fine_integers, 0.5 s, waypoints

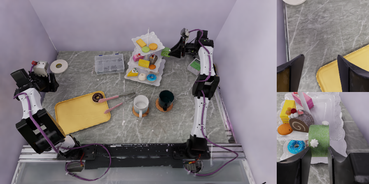R 563 -223 190, 25 95 -19, 96 -26 -6, 30. L 339 459 163, 81 -9 -58, -11 -99 0, 60. Camera -183 4 944, 52 -3 -86, -1 -100 2
56312,-22285,18981,-15749,-11435,-12386,3017,33923,45869,16293,27438,-1448,14090,6035

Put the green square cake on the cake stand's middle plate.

56981,-21929,20360,-15852,-11573,-12677,2014,33935,45861,16304,27420,-1455,14094,6072
